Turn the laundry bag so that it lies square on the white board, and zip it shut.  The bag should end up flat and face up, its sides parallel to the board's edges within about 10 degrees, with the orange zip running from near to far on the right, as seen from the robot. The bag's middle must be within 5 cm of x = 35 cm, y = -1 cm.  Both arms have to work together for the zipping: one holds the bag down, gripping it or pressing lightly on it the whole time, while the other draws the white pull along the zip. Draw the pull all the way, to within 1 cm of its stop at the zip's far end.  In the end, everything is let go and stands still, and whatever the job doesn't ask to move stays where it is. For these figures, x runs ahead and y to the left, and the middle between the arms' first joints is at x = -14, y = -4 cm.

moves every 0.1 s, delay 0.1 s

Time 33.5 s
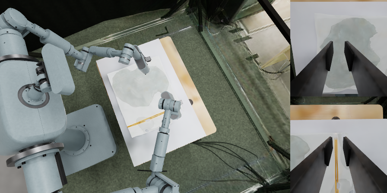C573 R547765312539591516536501407024e507702213 L500761377527596511537500407025e409733390

hold
hold
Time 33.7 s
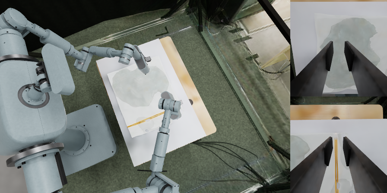C573 R547765312539591516536501407024e507702213 L500761377527596511537500407025e409733390

hold
hold
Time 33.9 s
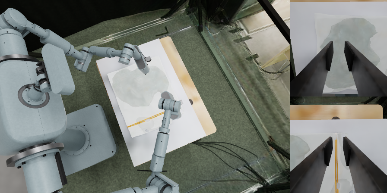C573 R547765312539591516536501407024e507702213 L500761377527596511537500407025e409733390

hold
hold
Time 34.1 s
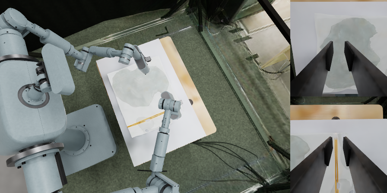C573 R547765312539591516536501407024e507702213 L500761377527596511537500407025e409733390

done
